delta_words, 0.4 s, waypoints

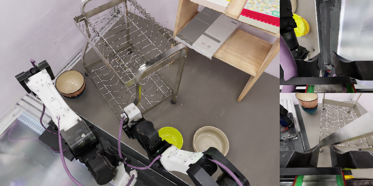R -47 879 393, -53 31 79, 80 -12 58, 37. L -75 831 200, 53 84 -5, -51 27 -81, 35. Camera 984, 0 86 51, 100 0 0

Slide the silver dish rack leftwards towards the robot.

R right 40 up 56 near 39 tipnear 5 ccw 2 tipleft 7 close 1 L tipaway 0 open 1
